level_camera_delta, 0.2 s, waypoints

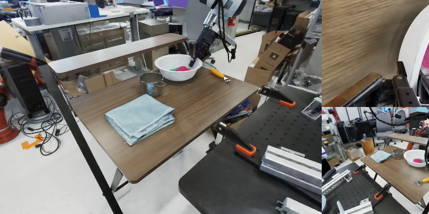R 140 331 789, -46 85 -27, -73 -53 -42, 10. Camera 372, -1 59 81, 100 2 0

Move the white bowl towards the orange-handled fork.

R501491500500499500490
